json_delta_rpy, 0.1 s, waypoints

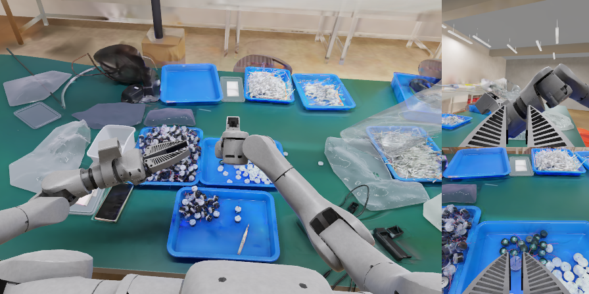R 727 25 106, 74 4 -68, 5 -100 0, 17. L 512 152 285, 33 -92 21, -94 -33 5, 28. Camera -109 33 852, 75 2 -66, 6 -100 4

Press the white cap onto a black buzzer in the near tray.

{"right": {"position": {"x": -17.8, "y": 7.5, "z": -11.8}, "rotation": {"roll": -0.1, "pitch": 1.3, "yaw": 1.1}, "grip": 0.02}, "left": {"position": {"x": 0.0, "y": -0.5, "z": -0.5}, "rotation": {"roll": 0.3, "pitch": 0.1, "yaw": 0.1}, "grip": 0.24}}
